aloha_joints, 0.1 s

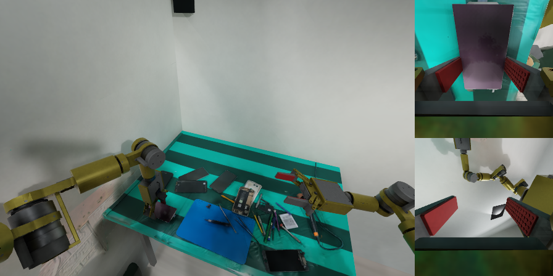R joints -75 76 -89 80 119 -91 -84, 441 -212 329, 1 97 26, -100 1 0, 81. L joints -142 -95 153 -46 -43 82 67, 569 212 28, 0 -2 -100, -93 37 -1, 68. Torso joints 246. Base. Camera 57 0 776, 81 0 -58, 0 -100 0
[-2.477, -1.666, 2.662, -0.805, -0.752, 1.430, 1.166, 0.82, -1.302, 1.320, -1.550, 1.395, 2.073, -1.597, -1.460, 0.98, 0.246, 0.000, 0.000, 0.000]

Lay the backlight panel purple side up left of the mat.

[-2.438, -1.701, 2.574, -0.777, -0.653, 1.439, 1.201, 0.74, -1.302, 1.320, -1.550, 1.395, 2.073, -1.597, -1.460, 1.00, 0.246, 0.000, 0.000, 0.000]
